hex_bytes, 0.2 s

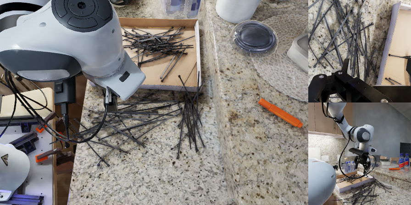R -116 517 304, -8 97 24, -10 -25 96, 88. Camera 705, 0 89 45, 100 1 0

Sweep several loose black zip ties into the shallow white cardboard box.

7AE7DB81881680B778000
